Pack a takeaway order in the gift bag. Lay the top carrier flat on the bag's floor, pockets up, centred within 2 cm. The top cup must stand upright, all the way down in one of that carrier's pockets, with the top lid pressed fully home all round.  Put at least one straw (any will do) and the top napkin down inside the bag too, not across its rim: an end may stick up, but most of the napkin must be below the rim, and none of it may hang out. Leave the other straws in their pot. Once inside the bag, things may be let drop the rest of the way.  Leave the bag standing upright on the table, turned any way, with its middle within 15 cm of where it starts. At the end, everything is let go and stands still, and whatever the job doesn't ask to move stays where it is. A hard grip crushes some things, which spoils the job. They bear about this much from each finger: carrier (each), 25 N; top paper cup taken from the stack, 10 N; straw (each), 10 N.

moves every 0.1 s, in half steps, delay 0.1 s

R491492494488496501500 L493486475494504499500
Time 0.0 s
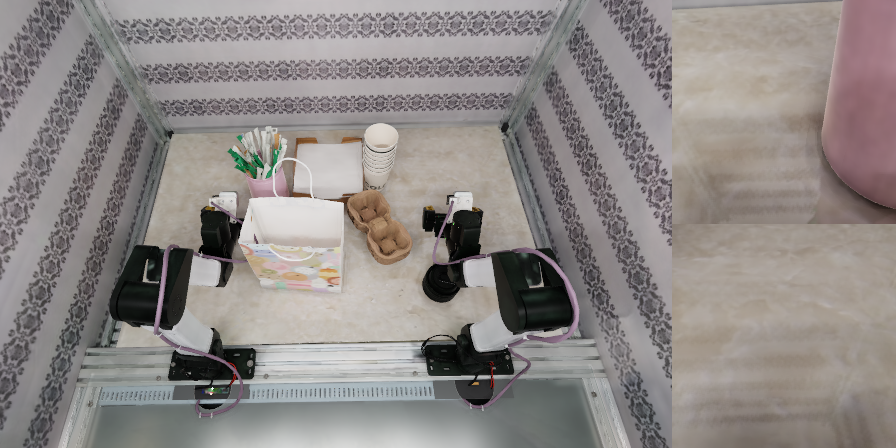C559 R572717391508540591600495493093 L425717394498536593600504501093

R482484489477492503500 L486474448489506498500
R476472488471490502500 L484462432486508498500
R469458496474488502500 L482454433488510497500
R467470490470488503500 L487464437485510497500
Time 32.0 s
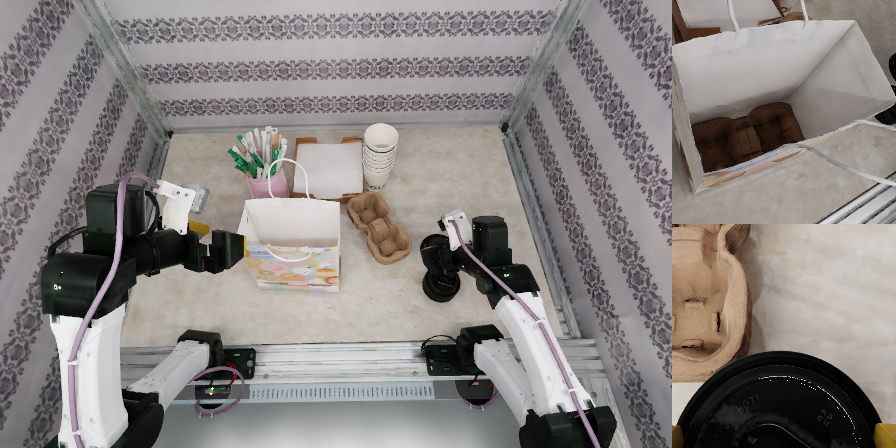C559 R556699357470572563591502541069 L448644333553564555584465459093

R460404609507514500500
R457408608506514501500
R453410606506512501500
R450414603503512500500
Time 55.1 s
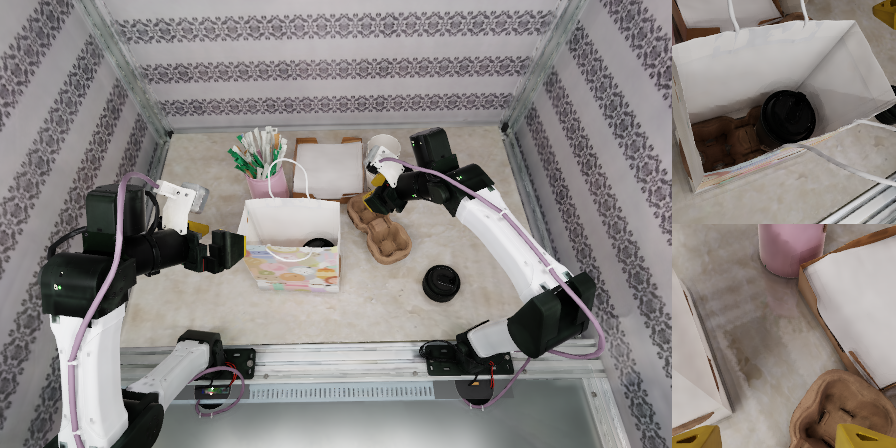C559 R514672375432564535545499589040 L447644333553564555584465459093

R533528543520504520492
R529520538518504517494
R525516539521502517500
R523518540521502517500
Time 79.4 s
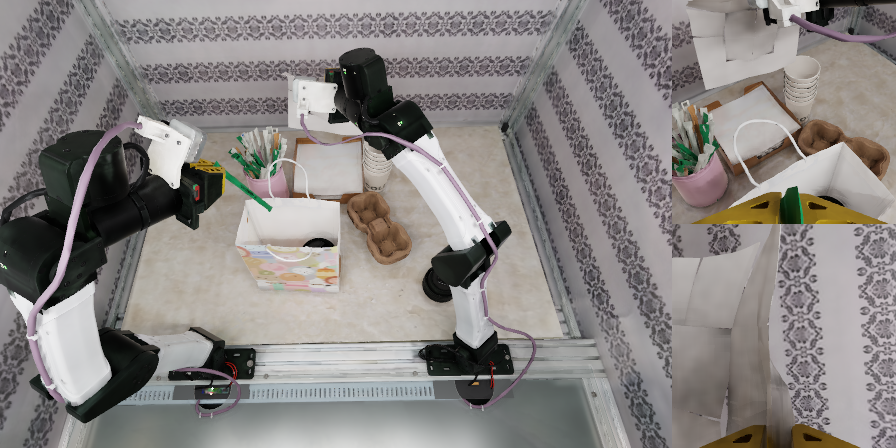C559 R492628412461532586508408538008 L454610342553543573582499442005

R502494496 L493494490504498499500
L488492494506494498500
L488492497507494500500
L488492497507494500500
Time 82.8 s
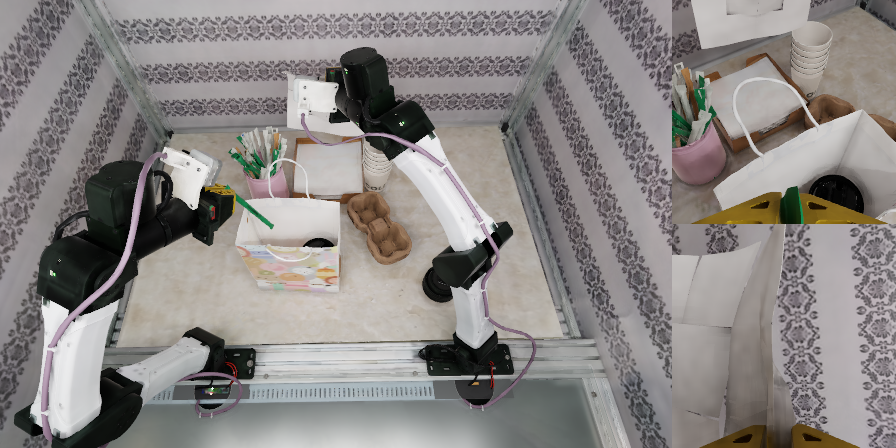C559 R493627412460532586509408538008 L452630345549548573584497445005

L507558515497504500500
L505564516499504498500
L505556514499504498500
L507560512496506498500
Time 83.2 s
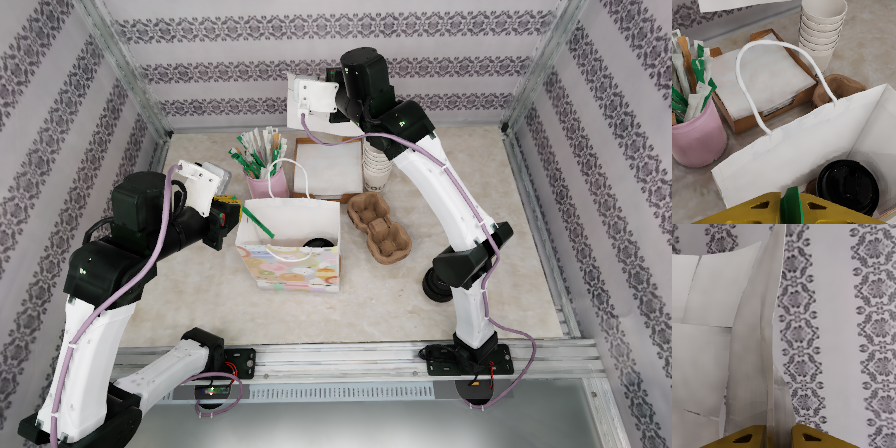C559 R493627412460532586509408538008 L451642348547552571585496447005

L508556514498506497500
L508556514498504497500
L509550508497506500500
L508538507499506498500
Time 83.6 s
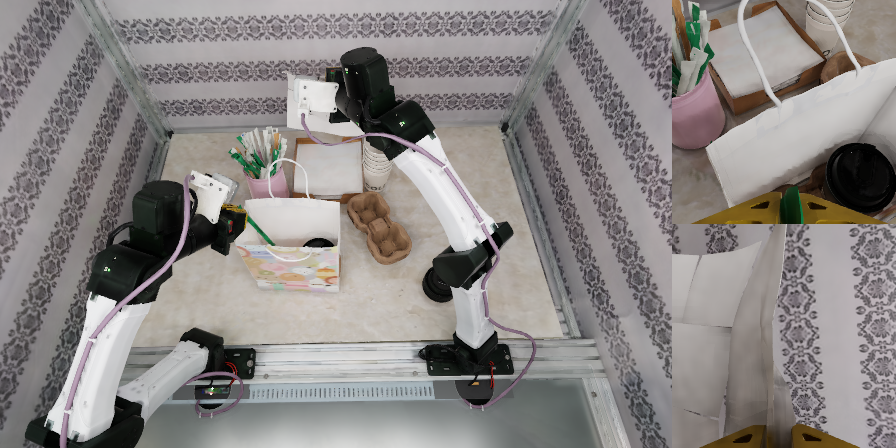C559 R493627412460532586509408538008 L451653350546556569585494448005

L505530504499504498500
L506528501
L506522498499504498500
L506520498
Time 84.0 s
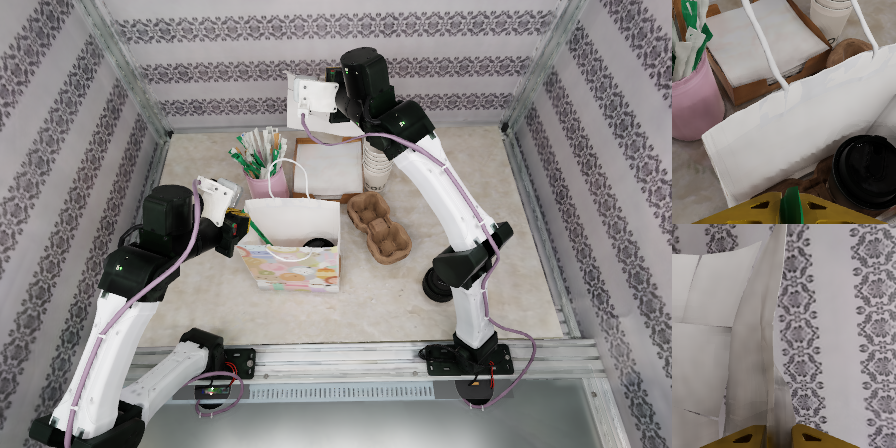C559 R493627412460532586509408538008 L451659351545558568586494449005

L506518498497504500500
L505520496
L503520498
L503520498496504498500
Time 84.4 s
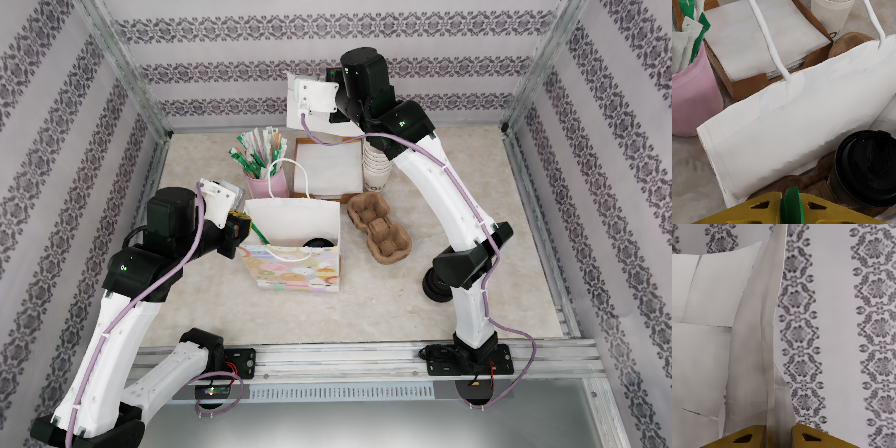C559 R493627412460532586509408538008 L451662352545558568586493449005

L505512496
L506506495
L509506496499506498500
L508506494
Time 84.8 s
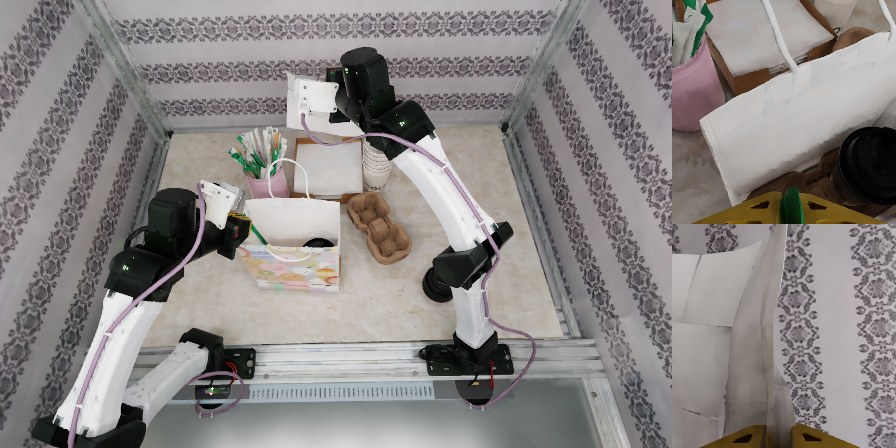C559 R493627412460532586509408538008 L450663352544559568586493450005

L508506494
L508506494
L508504494
L506502495
L505500496
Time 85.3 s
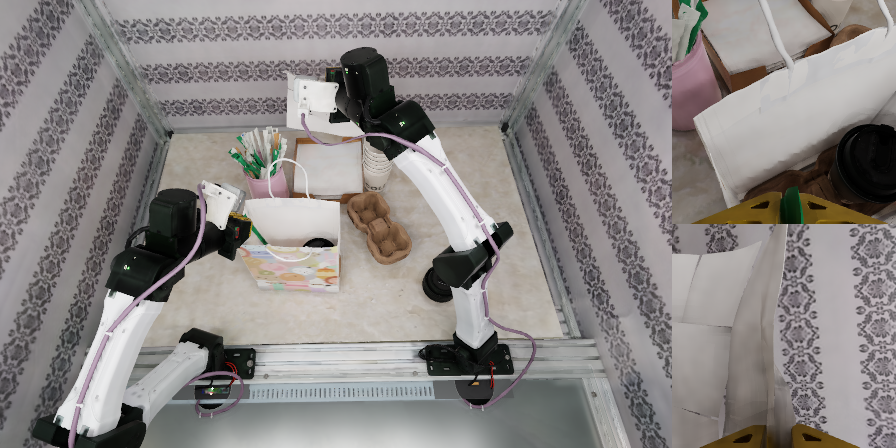C559 R493627412460532586509408538008 L451664352545559567586492449005

hold
hold
hold
hold
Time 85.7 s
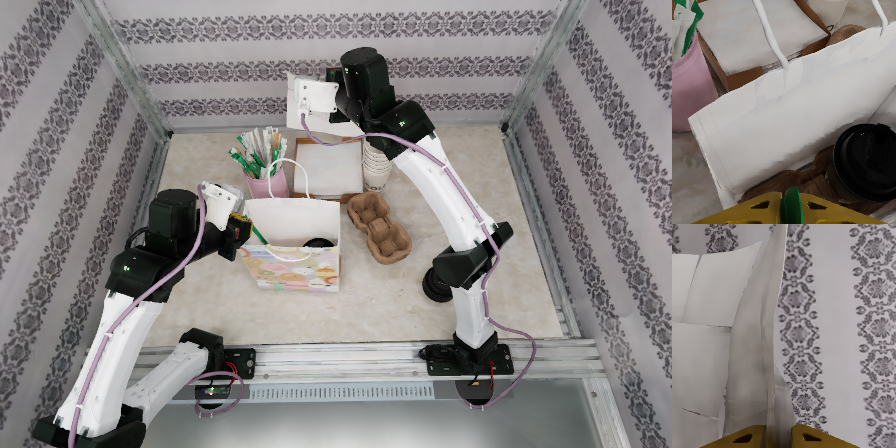C559 R493627412460532586509408538008 L451664351546559566585492448005

R502498503502502499500 L500500500500500500515
R504494505 L500500500500500500515
R496474485512504499500 L500504497498502501508
R488452464519506498500 L501508492497504502500
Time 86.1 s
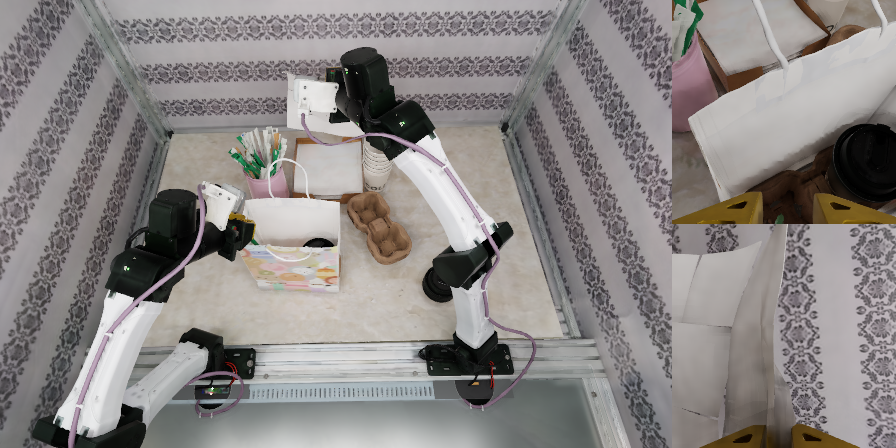C559 R493627412461532586508408538008 L451664351546559566585492448019

R482438451524506499500 L502512489496506505500
R475410431531506501500 L492470486497514512500
R476398423535508503500 L479428483499520518500
R479408423531510504500 L475402484501512512500
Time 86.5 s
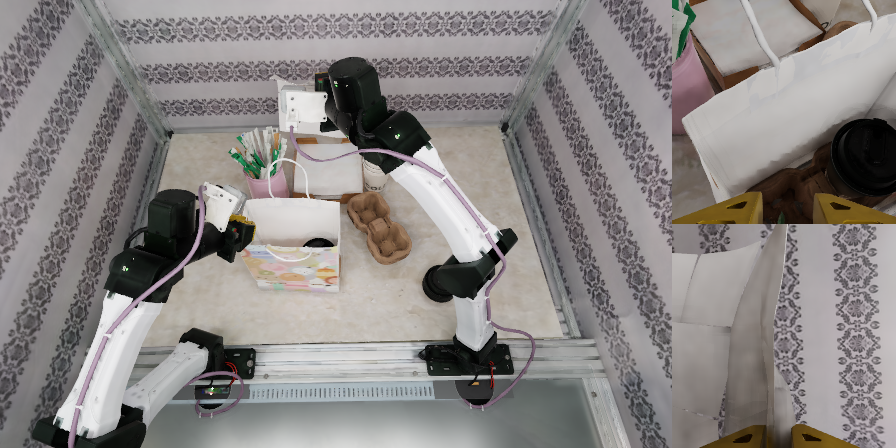C559 R487621401460526588504405530008 L451661350547559566583495444020

R483424428525510503500 L479416486498504504500
R491442442520512503500 L486454478487500500500
R492458443514512505500 L487478470477492493500
R492466436511512504500 L488490464472486486500
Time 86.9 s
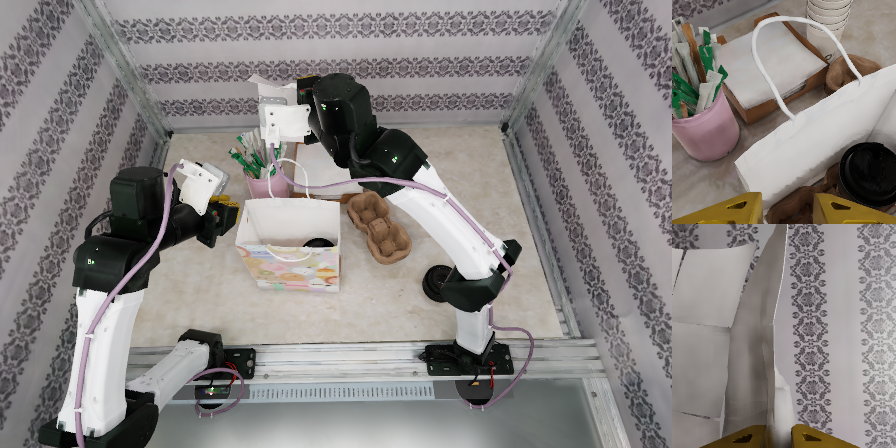C559 R481611387459517590504402520008 L447644351547555569582501443020

R491470432508510507500 L490500457468480481500
R491478429505510506500 L489500456465476477500
R492488430502510506500 L489496453463474475500
R494498432498510504500 L488496451463472475500
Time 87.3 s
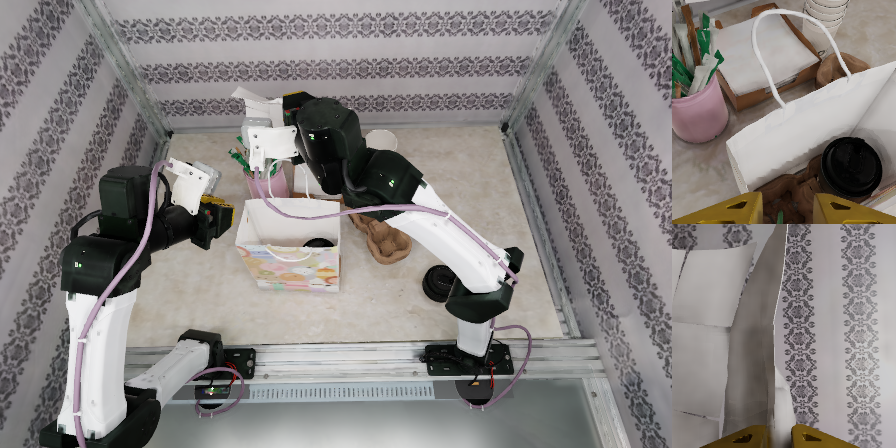C559 R477608376458514590504402517008 L447643347547558567585492448020

R494508429494510505500 L488496451462472473500
R495518428489510506500 L488498451461470472500
R501518442488510504500 L490500457465474474500
R507524450486510505500 L493504468471480482500
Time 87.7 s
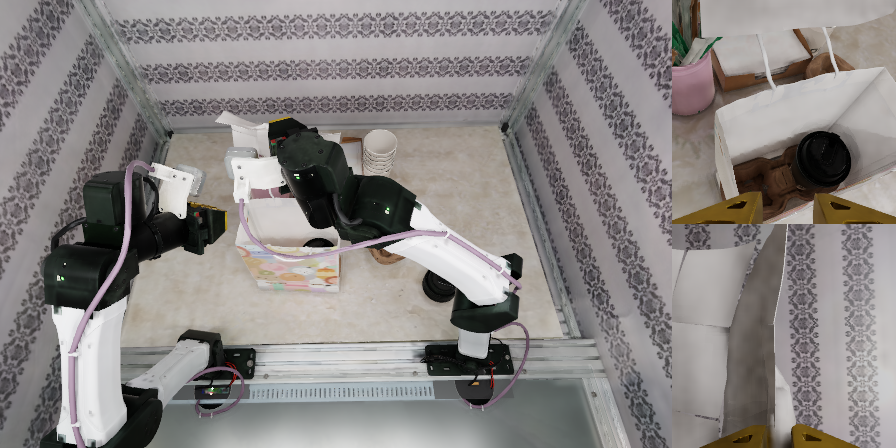C559 R473609360457515589504402519008 L445639341546559566588476460020

R511526459485512504500 L496510478476486488500
R512524463486512505500 L496510485481490492500
R512516473489510506500 L496508488484492495500
R510514480491510504500 L497508490486494495500
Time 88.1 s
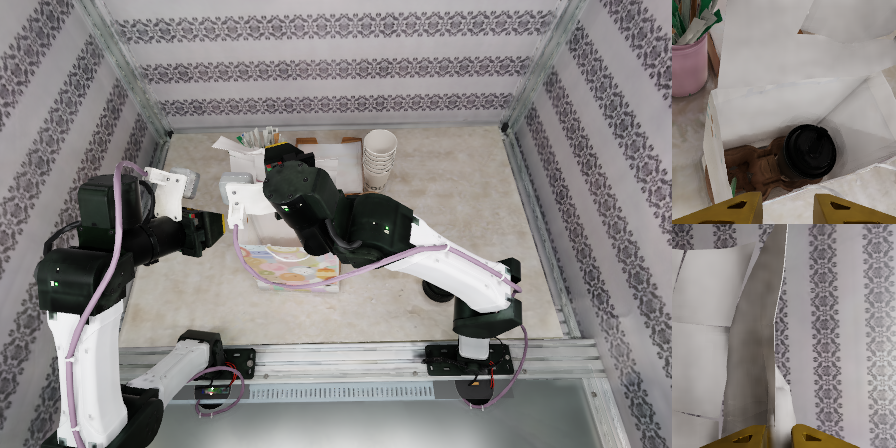C559 R472612352457521588503403524008 L445639339546560565589469465020

R507508482494508505500 L497508490486494495500
R504506482494506505500 L497506492489496496500
R498508484495506504500 L498504494492498499500
R499508488495506504500 L499502496
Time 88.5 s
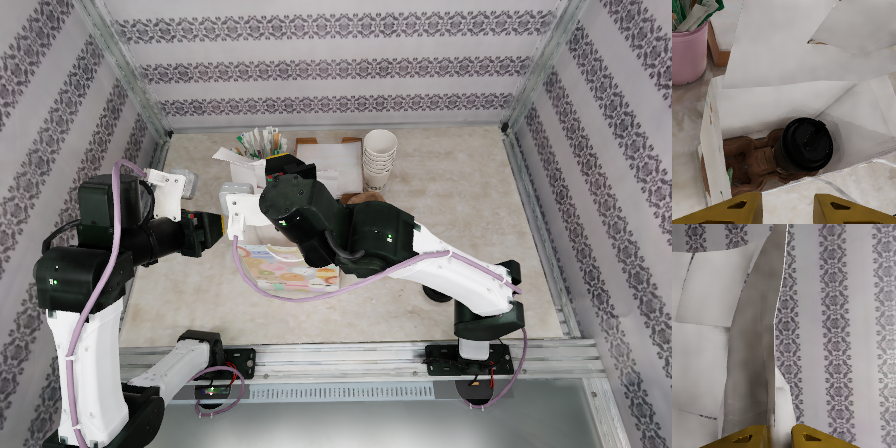C559 R473614348457523587504404528008 L444640338546563563589466469020

R494510489497506502500 L502502496
R492514489496506501500
R491514492496506501500
R490514497498506501500
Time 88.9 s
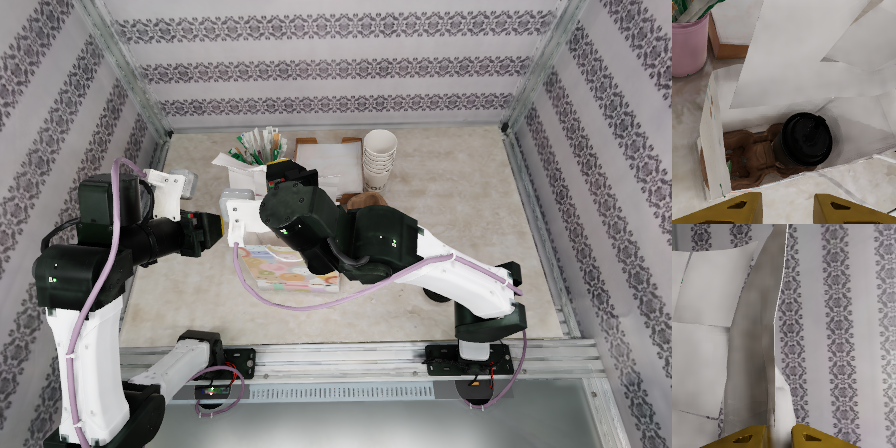C559 R473613345456524586506405530008 L444640338545564562589465470020

R487520502499508498500
R485524507498506497500
R486518505499506498500
R488518507499506498500
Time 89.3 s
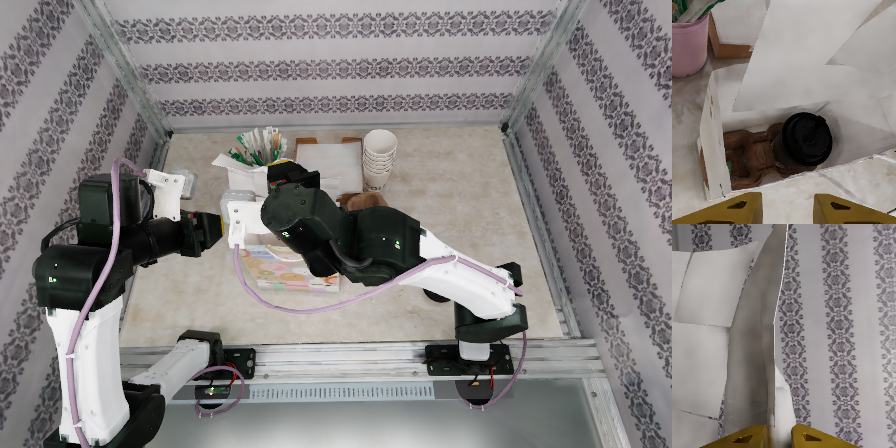C559 R473613344455524586506405530008 L444640338545564562589465470020

R488518507499506498500
R486518505499506498500
R488516504
R490512503
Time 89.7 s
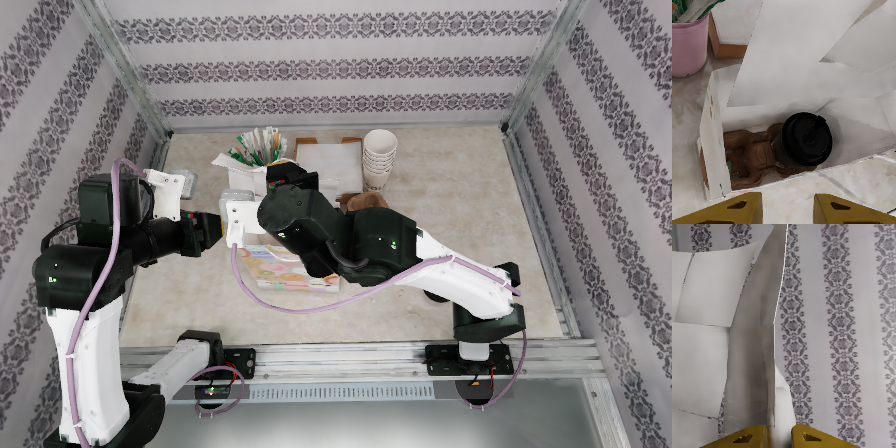C559 R472614345457524587507405530008 L444640338545564562589465470020

hold
R504494499
R506492498
R504494499
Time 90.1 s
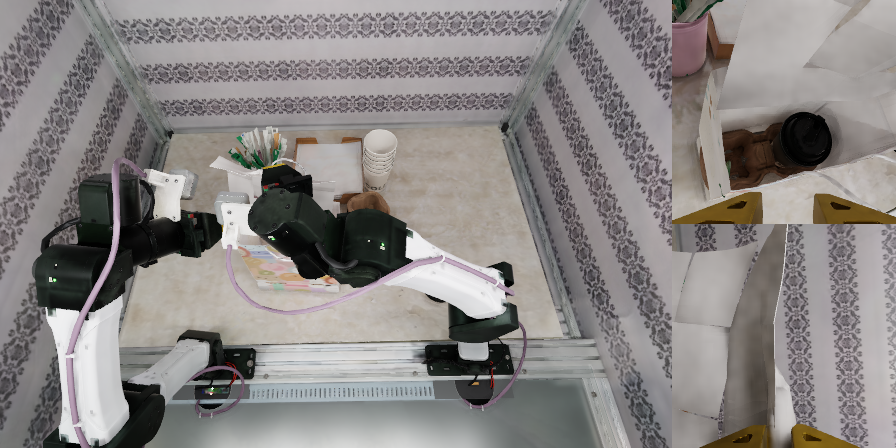C559 R471616345458525587506405530008 L444640338546564562589465470020

R504494499
R504494499
R503496498
R502496499
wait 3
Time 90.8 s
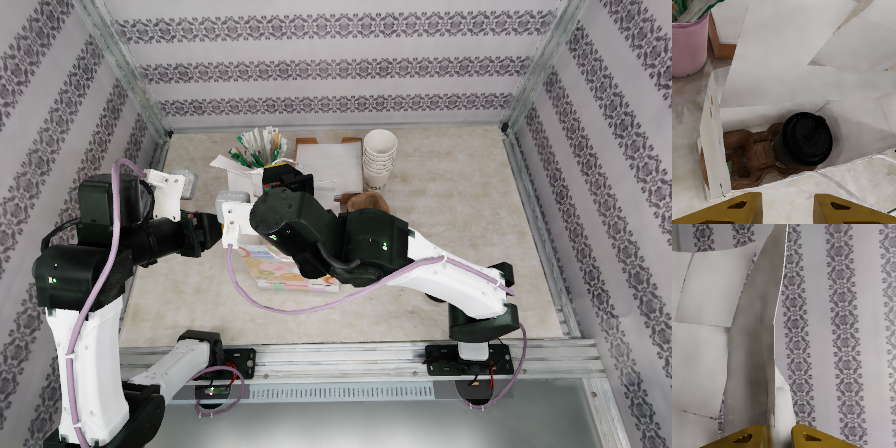C559 R472615345458525587507405530008 L444640338545564562589466470020

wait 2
R514522495489500498500
R529542488476498498500
R529564485463498501500
R528574484454496502500
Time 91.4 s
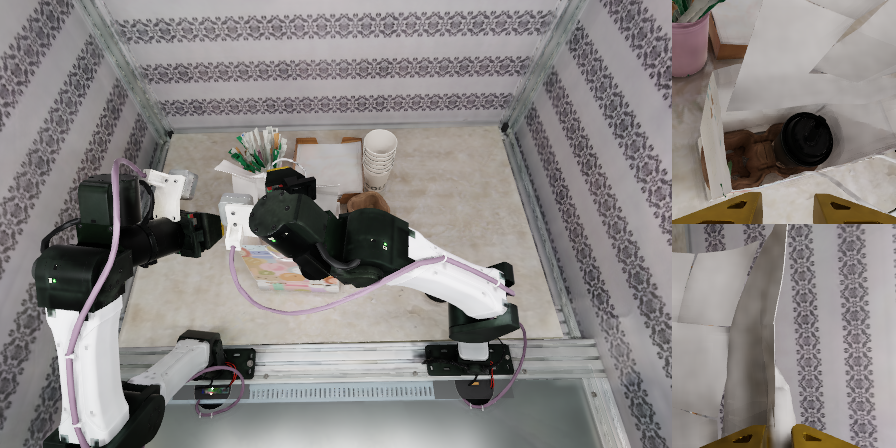C559 R473618344459528587506406533008 L444640338545564562589466470020

R520580487446498506500
R512584489442498506500
R503588498439500506500
R488606501437498503500
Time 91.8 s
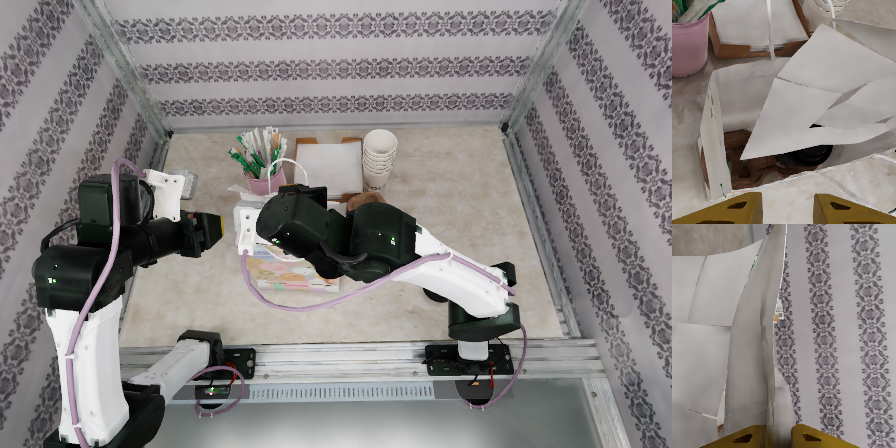C559 R476628342457547577508417556008 L444640338545564562589466470020

R475620504436496498500
R472622503438496497500
R472622509439494496500
R470622513440494498500
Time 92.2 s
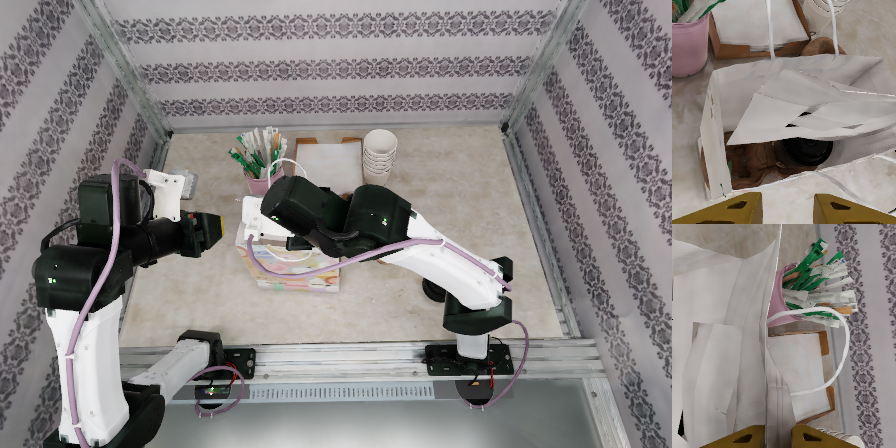C559 R475640344456565562510435576008 L444640338545564562589466470020

R471620517442494499500
R467614520443494501500
R463602518448494504500
R462592516452496506500
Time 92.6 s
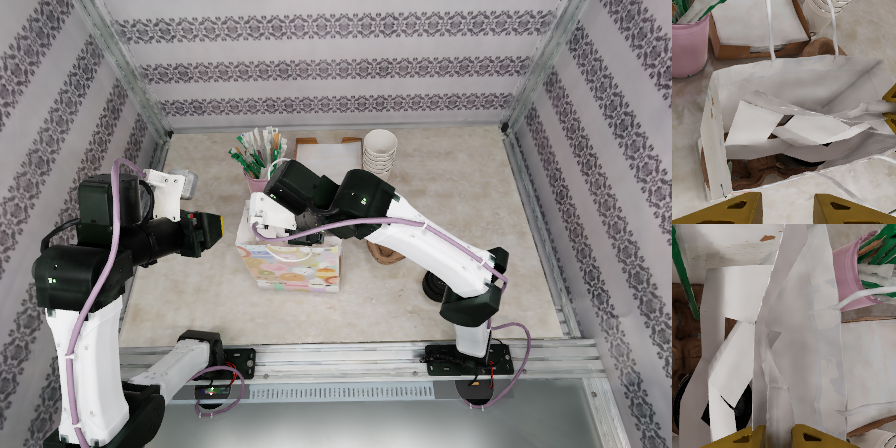C559 R475655348459580543509457590008 L444640338545564562589466470020

R467582510459496506500
R470570507466496505500
R476560505472496503500
R478552507477498503500
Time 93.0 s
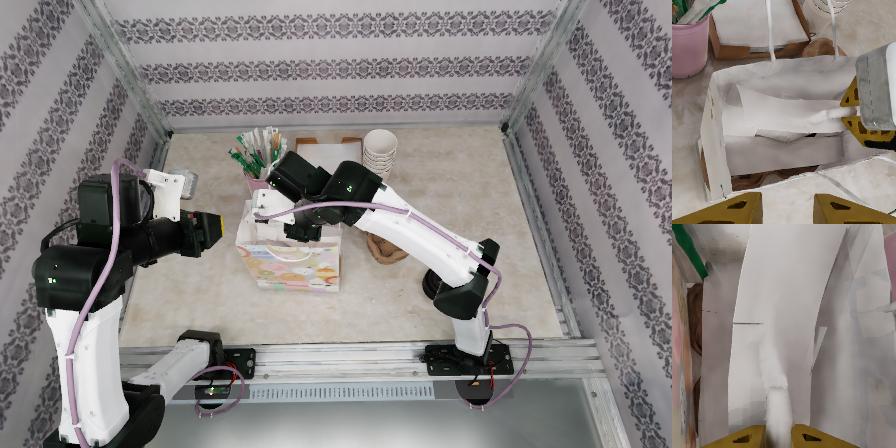C559 R473665351458586529510472596008 L444640338545564562589466470020

R482550509480498503500
R484548509483498501500
R487548510483500501500
R487542510484500499500
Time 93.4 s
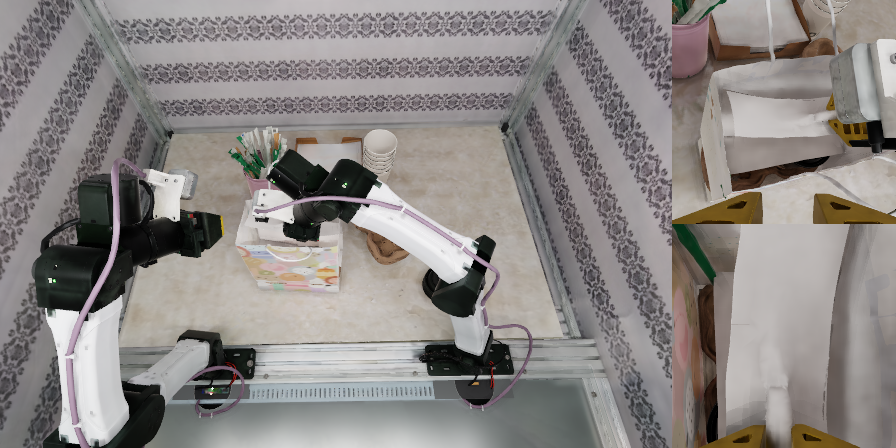C559 R472668351458587524510478597008 L444640338545564562589466470020

R487546510484500499500
R488544507484500499500
R489538506487498500500
R491532504489498498500
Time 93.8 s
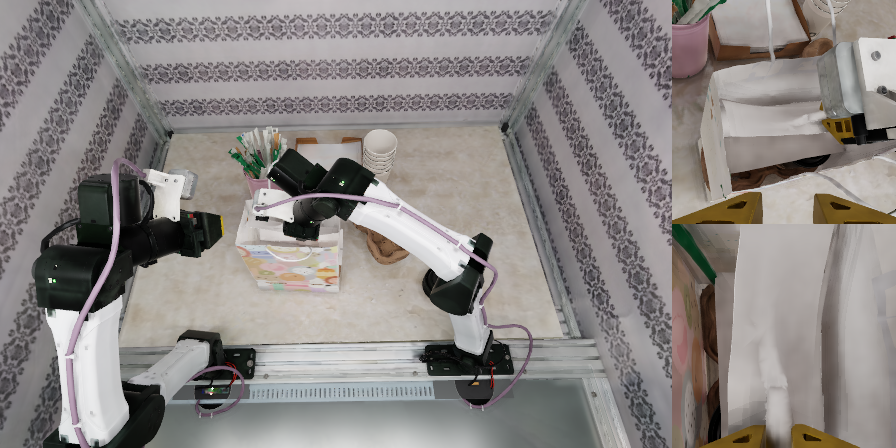C559 R472671352458588521510481598008 L444640338545564562589466470020

R491530504490498500500
R491530504490498500500
R491528504490500500500
R492524503492500499500
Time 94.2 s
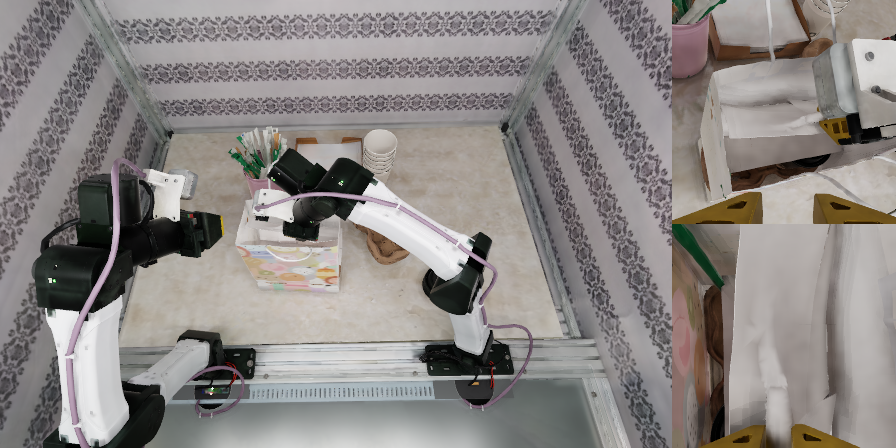C559 R472672352457588520510483598008 L444640338545564562589466470020

R494518502
R497508500
hold
hold
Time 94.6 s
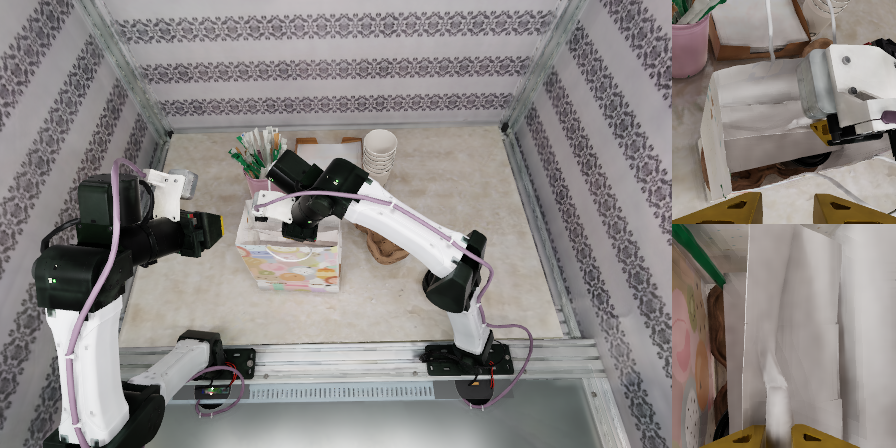C559 R471675353458589517510486599008 L444640338545564562589466470020

hold
hold
hold
R501498502502500499518
R501498502503500500518
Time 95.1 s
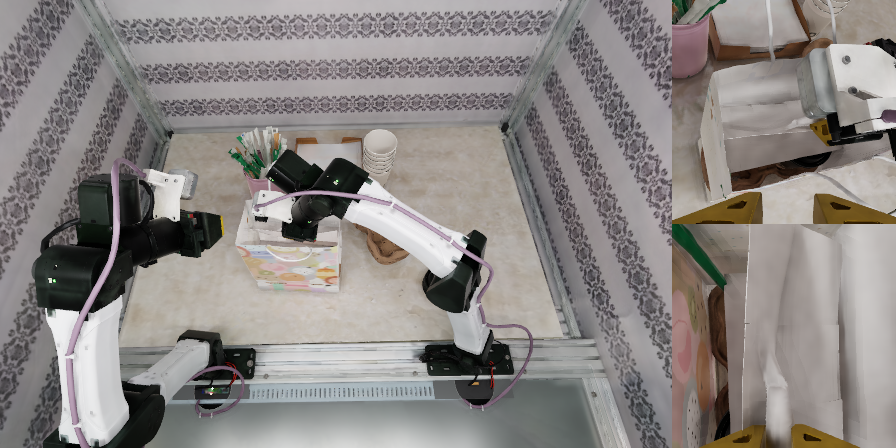C559 R471675353458589516510487599008 L444640338545564562589466470020

R500498500502500499511
hold
hold
hold
